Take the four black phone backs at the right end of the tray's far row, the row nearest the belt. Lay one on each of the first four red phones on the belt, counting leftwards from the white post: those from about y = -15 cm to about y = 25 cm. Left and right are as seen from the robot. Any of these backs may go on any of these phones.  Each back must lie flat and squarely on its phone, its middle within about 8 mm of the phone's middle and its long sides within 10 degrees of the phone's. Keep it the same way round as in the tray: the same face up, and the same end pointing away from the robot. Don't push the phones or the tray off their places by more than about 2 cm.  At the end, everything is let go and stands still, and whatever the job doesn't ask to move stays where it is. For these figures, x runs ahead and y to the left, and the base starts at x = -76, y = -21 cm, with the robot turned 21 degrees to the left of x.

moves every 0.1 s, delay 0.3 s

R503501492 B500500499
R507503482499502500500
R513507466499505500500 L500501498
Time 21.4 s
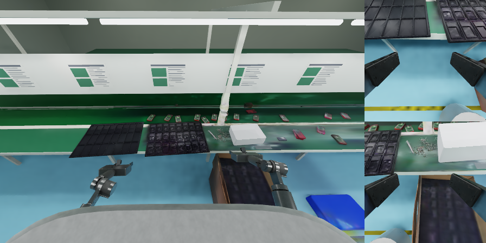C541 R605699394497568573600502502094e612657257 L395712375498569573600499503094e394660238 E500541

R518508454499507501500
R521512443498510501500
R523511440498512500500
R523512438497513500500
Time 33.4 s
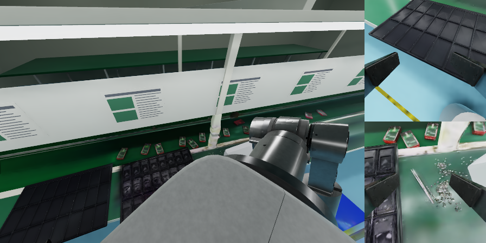C541 R547712381491574566599500513094e593643260 L322712259448569551569499572094e417659160 E455541

B520497514
B520497514
B519497514
B519497514
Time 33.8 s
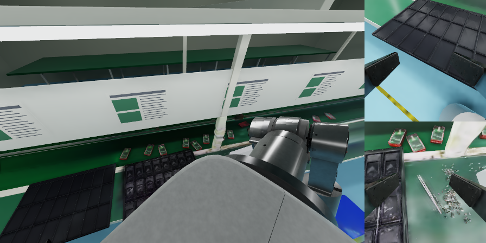C541 R550711382491574566599500513094e595642261 L325711260448569551569499572094e420658161 E455541

B519496515
B520496515
B520496515
B520497514
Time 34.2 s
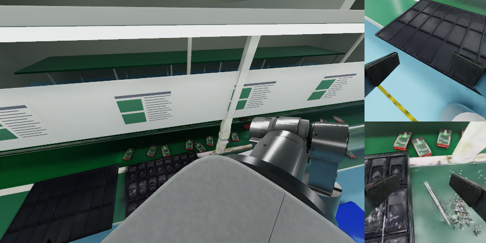C541 R553711384492574566599500512094e597642263 L327711264449569551570499572094e421658164 E455541

B520497514
B520497514
B519497514
B519496515
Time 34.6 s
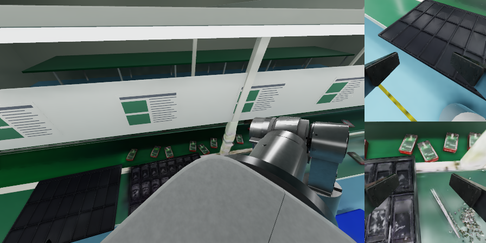C540 R553713380490574566599500515094e601643260 L331712253447569550568499574094e427660156 E455541

B519496514
B520496514
B520496514
B520497515
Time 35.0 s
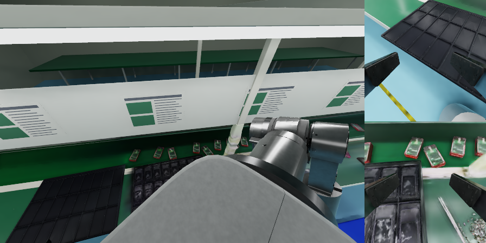C541 R552714382491574566599500514094e599645262 L329714258448569550569499573094e424661160 E455541

B520497515
B519497514
B519497514
B519496514
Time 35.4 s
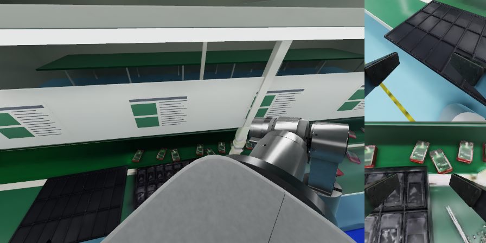C541 R552715382492574566599500513094e597645260 L326714260448569551569499572094e421662161 E455541

B520496515
B520496515
B515497511
B510499507
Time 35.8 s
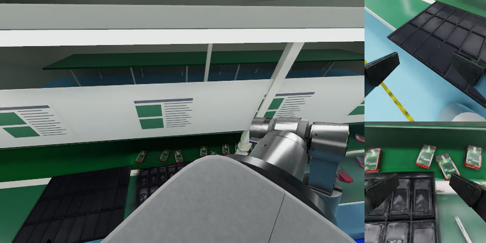C542 R549716382491574566599500513094e595646261 L325715259448569550569499573094e420663160 E455541

B505500503
hold
hold
hold
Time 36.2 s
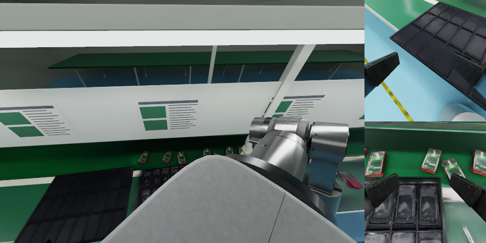C542 R555720380491574566599500513094e601651259 L330720258448569551569499572094e425667159 E455541

R493502497499500499460
R486505493498499499460
R471509486494499500460
R461513481491500499460
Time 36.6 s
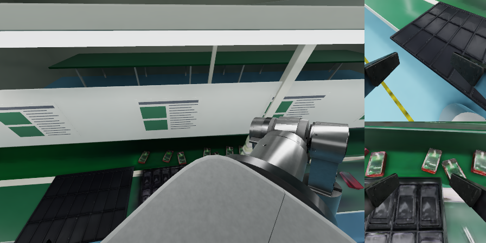C541 R546714378492575566599500513085e591645258 L322714256448569551569499572094e417661157 E455541

R451514478488500499467
R448516476485499499484e460515518
R445516476485499499495e461515525
R447515477485499498500
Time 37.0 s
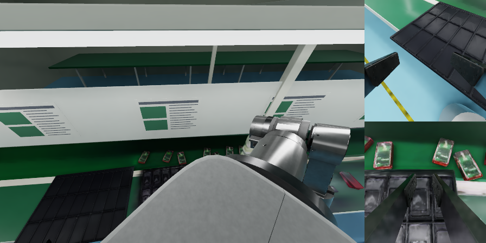C541 R534718372492581558599500514023e579648258 L322714256448569551569499572094e417661157 E455541

R450513478487499498500
R452512480490499499500e471508522
R466509486494499500500e490508521
R480505493497499499500
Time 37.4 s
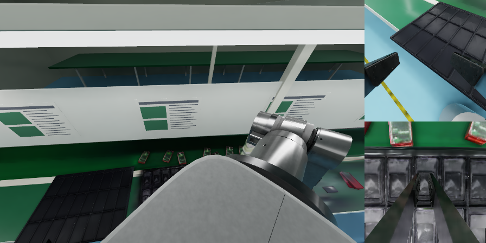C541 R513725361495592539599499515013e562653266 L322714256448569551569499572094e417661157 E455541

R491503496
R497501499e502502504
Re505502504
hold
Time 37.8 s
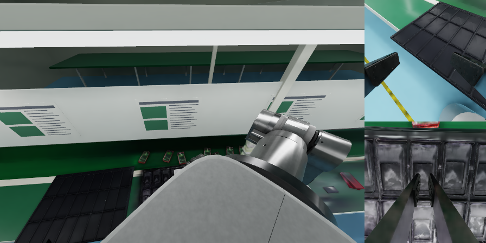C541 R500729355496595531599499516013e555655272 L322714256448569551569499572094e417661157 E455541

hold
hold
hold
R500503505
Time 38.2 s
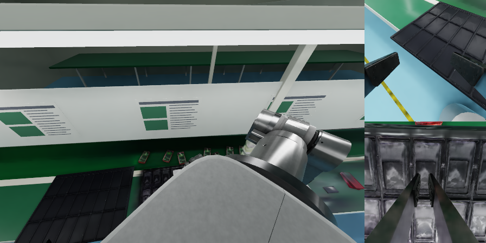C541 R499729355495595530599500516013e555655273 L322714256448569551569499572094e417661157 E455541

R500506510500501501500
R500507512
R499508510e510506518
R499507506e512506516
R501506504
R501504501501501500507
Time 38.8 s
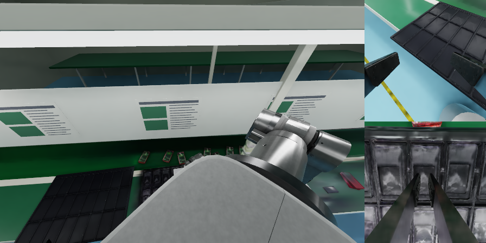C541 R499732358495595530599500515013e555656275 L322714256448569551569499572094e417661157 E455541

R500503500501501500507
R500502500500500500516e506502507
R500501500500500500514e508503509
R501500501500500500507
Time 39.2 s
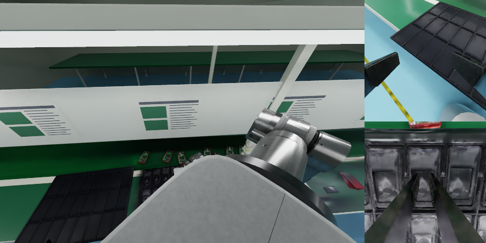C541 R500734360495595531599500514018e558658280 L322714256448569551569499572094e417661157 E455541

R501500500500500500506
R500500500500500500506
R500501500500500500506
R500498500500500500506
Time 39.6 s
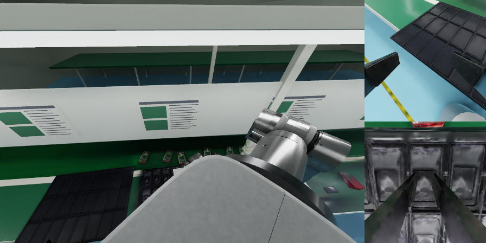C541 R499734360495595531599501515026e560658281 L322714256448569551569499572094e417661157 E455541

R500496500500500500506
R500492500500500500506
R500489500500500500506
R496489511500499500506
R492490522500499500506e493505525
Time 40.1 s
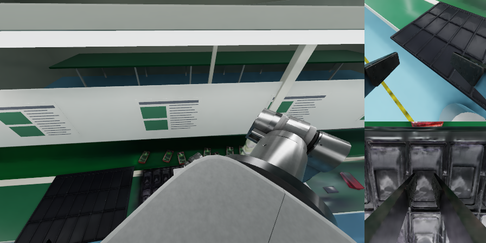C541 R499733359495595531599501515026e559658281 L322714256448569551569499572094e417661157 E455541

R485493541500496500506e487506542
R481497555500494499506
R480499559500494500506
R480500556500494500506
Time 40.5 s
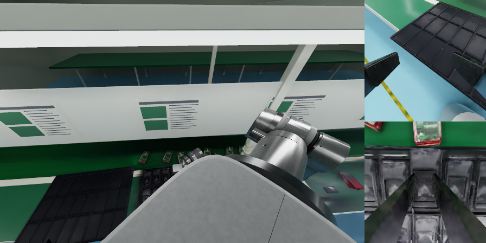C541 R497729366495595530599500516026e557659288 L322714256448569551569499572094e417661157 E455541

R486501541501496500506
R490501527501498501506
R496502512500499500506
R499500504500500500506
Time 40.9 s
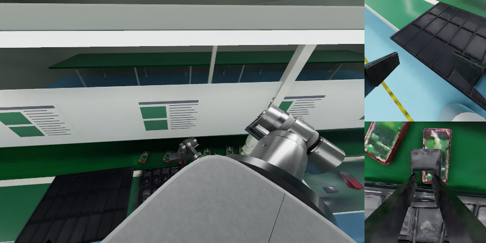C541 R489729388493595530597499525026e549660308 L322714256448569551569499572094e417661157 E455541

R500499501500500500506
R500500500500500500506
R500500500500500500506
R506501506500501500506
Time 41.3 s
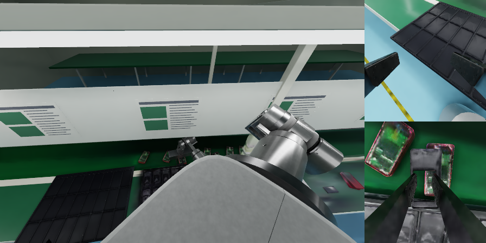C541 R487730392492595529596500527026e547659313 L322714256448569551569499572094e417661157 E455541

R511502513500502500506
R513505514500503500506
R512506514500503500506
R508507510500502500506
R504507505500501500506
R502505502500500500506
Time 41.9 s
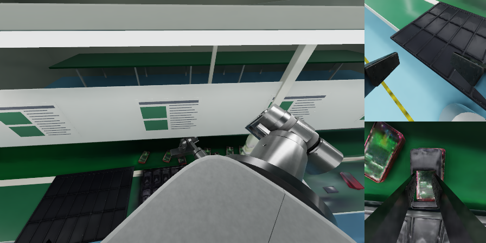C541 R491731397493595530597499524026e549659315 L322714256448569551569499572094e417661157 E455541

R501503501500500500506
R500502500500500500496
hold
hold
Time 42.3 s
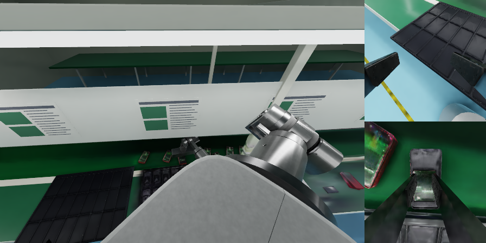C541 R493734399494595530597499522026e549659316 L322714256448569551569499572094e417661157 E455541

hold
hold
hold
R500498499
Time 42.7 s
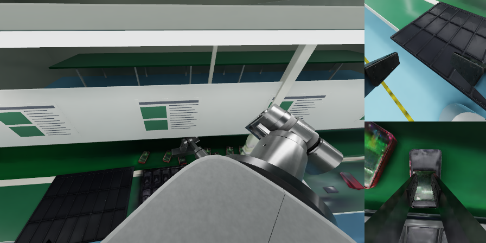C541 R493734399494595530597499522024e549659316 L322714256448569551569499572094e417661157 E455541

R500495499
R502492496500500500488
R504490494500501500488
R510492482
R516494472
R524497458500502500500
R529496450
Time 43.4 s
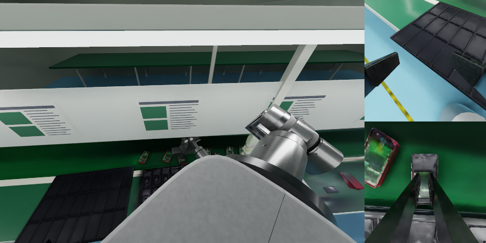C541 R494730398493595531598500522013e551659314 L322714256448569551569499572094e417661157 E455541

R531497445499503500500
R531497445499503500500
R528499449500502500500
R526501455500502499500
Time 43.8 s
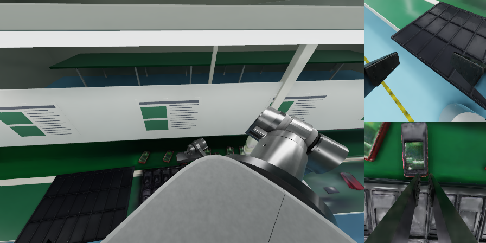C541 R504728381494595531598500519013e561660299 L322714256448569551569499572094e417661157 E455541

R517505468
R510508481
R505505492
R501501497
